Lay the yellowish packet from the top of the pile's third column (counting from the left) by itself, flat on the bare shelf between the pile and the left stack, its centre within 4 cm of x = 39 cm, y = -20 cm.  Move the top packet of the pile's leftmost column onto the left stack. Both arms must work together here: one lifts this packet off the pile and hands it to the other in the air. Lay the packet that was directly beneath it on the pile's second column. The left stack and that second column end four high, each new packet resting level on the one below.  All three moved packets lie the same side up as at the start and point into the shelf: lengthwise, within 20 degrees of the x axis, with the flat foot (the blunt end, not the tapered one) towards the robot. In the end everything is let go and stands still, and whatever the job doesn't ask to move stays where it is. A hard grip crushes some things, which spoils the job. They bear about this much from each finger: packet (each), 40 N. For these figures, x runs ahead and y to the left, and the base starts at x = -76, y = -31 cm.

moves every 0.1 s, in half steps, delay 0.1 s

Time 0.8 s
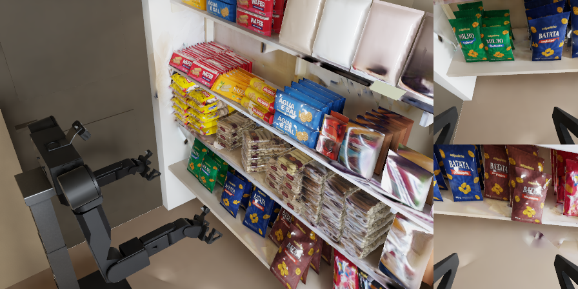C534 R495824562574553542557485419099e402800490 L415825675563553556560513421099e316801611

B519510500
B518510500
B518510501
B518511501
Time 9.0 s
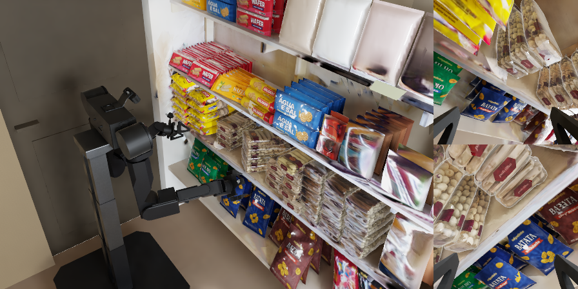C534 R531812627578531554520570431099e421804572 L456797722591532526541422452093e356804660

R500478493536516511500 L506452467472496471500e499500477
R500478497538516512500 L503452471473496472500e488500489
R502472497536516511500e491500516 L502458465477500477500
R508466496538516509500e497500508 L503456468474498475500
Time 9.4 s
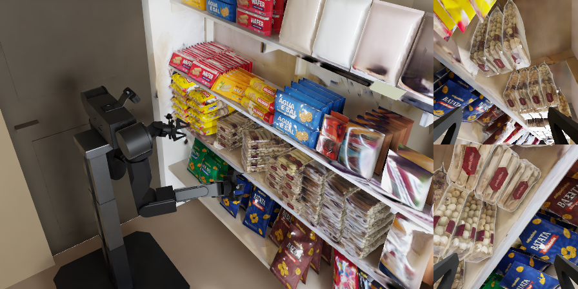C534 R531810625581526552506585447099e418804576 L457790717595520523526408470089e358804655

R505466496533512506500 L505452465471496472500e505498472
R502472494534514507500 L504454466471494472500e495498479
R503470495538516509500 L502458465477500477500
R504468498536514511500e498500513 L501466474481500482500
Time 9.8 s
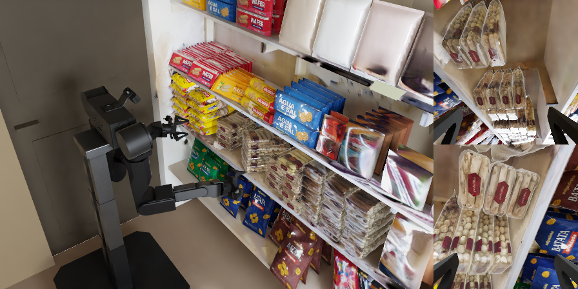C534 R531806624585520549494596472099e417804579 L459781711597505522507401492089e360804649

R507464493535514510500e504500501 L501472481484498484500
R513452478517504507500 L497484491491498492500e476502517
R524440456509502508500 L494494498e460504540
R530436457 L493502493507504505500
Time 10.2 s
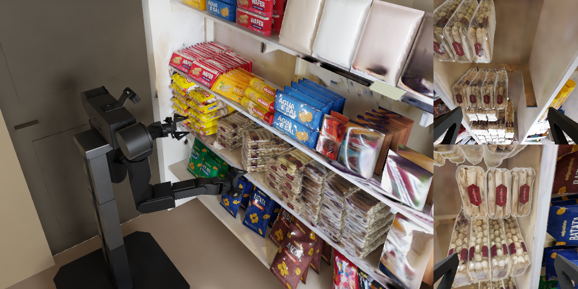C534 R531804623585522548481598489099e417804580 L460777708597499524499400501089e360804648

R534424455501500496500e553498452 L494498498
R528440456497494505500e562494439 L497496498e470500533
R535426439487494501500 L497496498e464500541
R527434461494498498500 L495502497507502505500
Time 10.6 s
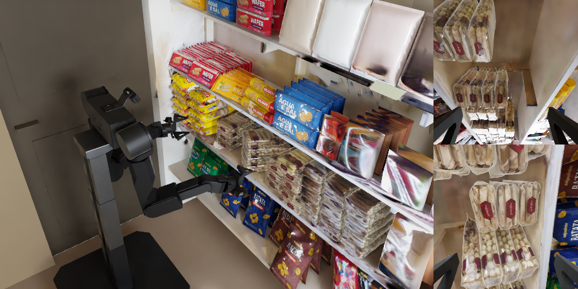C534 R537794613582529550475596487099e427803573 L460777708598500522500400499089e356804653

R527434465497498498500
R524442458495494504500 Le479498527
R537426440491496503500 Le476498534
R532432454494500498500 L499502494
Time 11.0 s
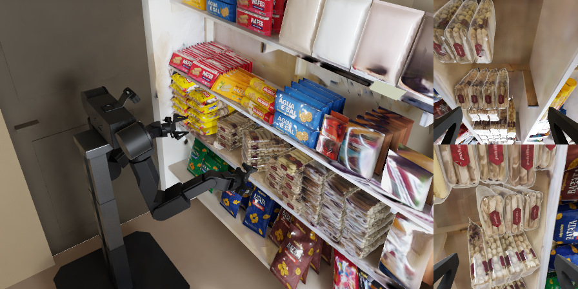C534 R541786605578536551469593482099e438800566 L460777707597500523500400500089e353804657

R531434463497498498500 L498502503
R526446462495494507500
R538434449491494506500 Le482496529
R534444462494498498500 Le479496534
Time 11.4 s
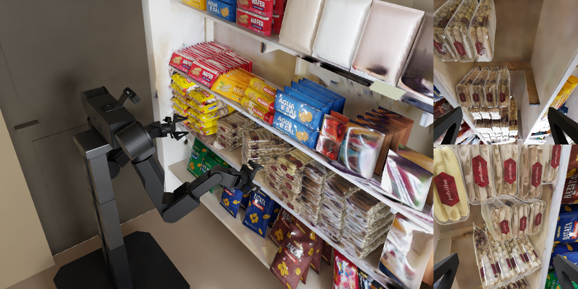C534 R547776597575540552466591478099e450795559 L459777708597500524499400500089e351804660

R535466485494498501500 L498504499
R535488502495496511500
R546482498492498511500
R544472486492500504500
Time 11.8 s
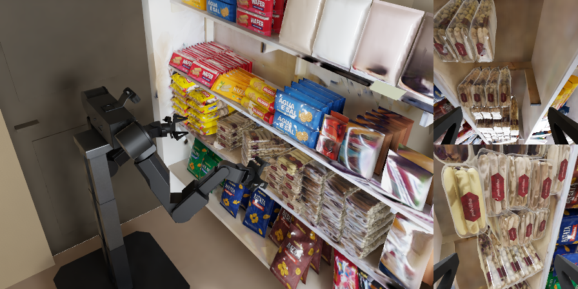C534 R553770596573545552463589475099e460789554 L459777708597501524501400498089e348803663

R532486493494498505500 Le490498518
R518502495497500505500 Le489498519
R518498495498500503500
R518496495498500503500
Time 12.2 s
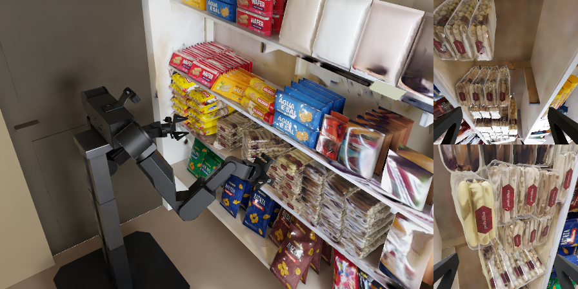C534 R556769595571548552461588472099e467784552 L459777708597500523501400499089e348803665

R522492496497500505500
R522490496
R521492498496500502500
R518496495495500504500
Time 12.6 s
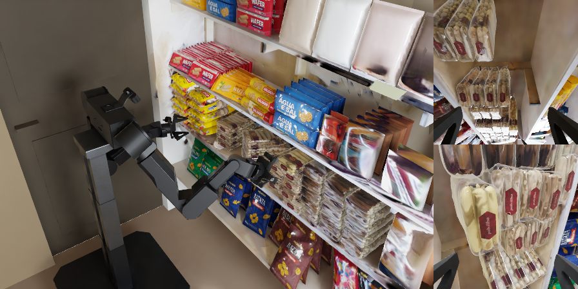C534 R560767596570550551459587471099e470782552 L459777708597500524501400499089e348803665

R512498496
R510496492 Le495498511
R506500495 Le495498511
R506498495
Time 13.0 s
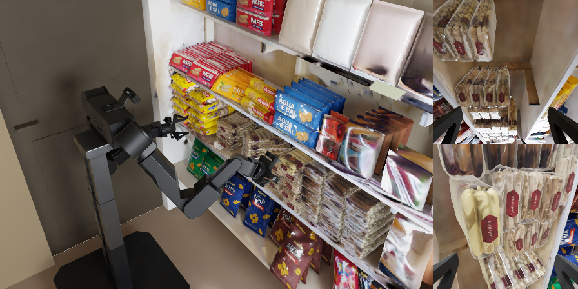C534 R561767596569551551459586470099e471780551 L459777708597500524501400499089e347803666

R503498495
R503498495
R503498495
R504498498
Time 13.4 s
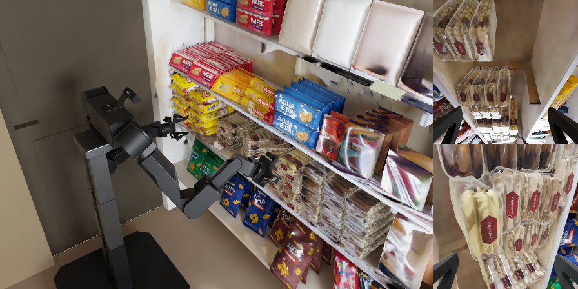C534 R561767595569551551458586470099e471780551 L459777708597500524501400499089e347803667

hold
hold
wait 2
R511504508
R524506514
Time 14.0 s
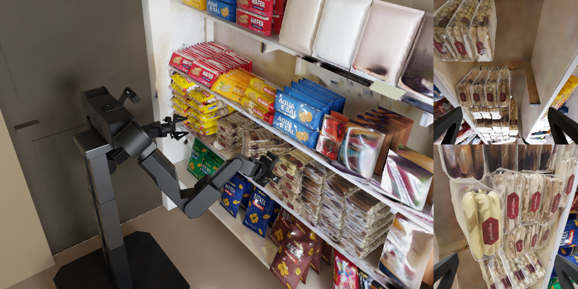C534 R562767596569552551458585470099e473779552 L459777708597500524501400499089e347803667

R543510530502496501500
R555516541503494502500
R545530536502496504500
R532540527501498506500
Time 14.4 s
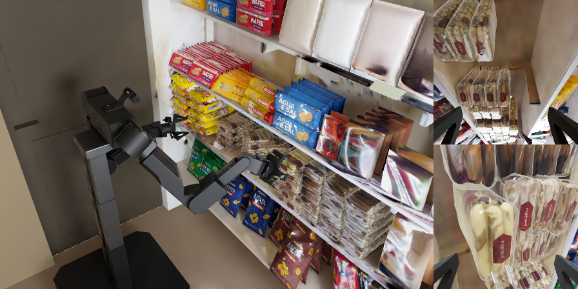C534 R572767600569550552461586468099e477777554 L459777708597500524501400499089e347803667

R511550520501498506500
R500552522504498505500
R489542516
R482542512503498507500
